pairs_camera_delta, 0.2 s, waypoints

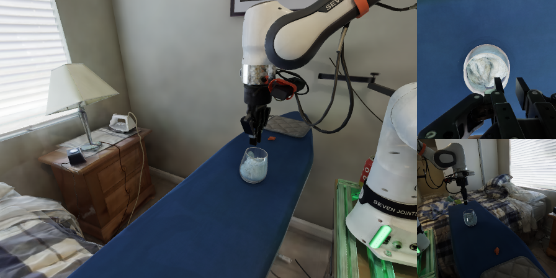R 140 1 655, 4 90 43, -63 36 -69, 21. Camera 439, -2 -90 -44

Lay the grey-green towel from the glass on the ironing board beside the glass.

position x=+7 y=+3 z=+14 rotation rx=+0.2 ry=-0.6 rz=+1.4 grip=+1
